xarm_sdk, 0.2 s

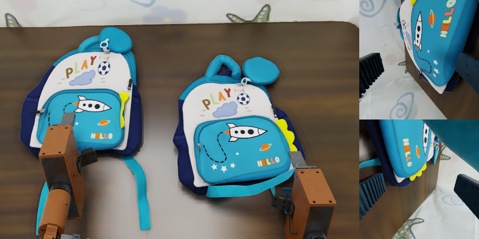R 265 -222 130, 82 0 -57, 57 -1 82, 87. L 357 226 132, 82 6 -57, -57 -4 -82, 88. Camera 61 9 957, 37 -1 -93, -2 -100 0
right.set_servo_cartesian([265.4, -222.1, 130.1, 125.0, -0.4, 89.8])
right.set_gripper_position(844)
left.set_servo_cartesian([356.9, 226.2, 131.6, -124.6, 0.1, -86.1])
left.set_gripper_position(850)

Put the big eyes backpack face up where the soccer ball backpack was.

right.set_servo_cartesian([258.7, -265.0, 129.7, 125.2, -0.4, 89.3])
right.set_gripper_position(850)
left.set_servo_cartesian([358.1, 226.7, 134.3, -124.2, 0.2, -86.1])
left.set_gripper_position(848)
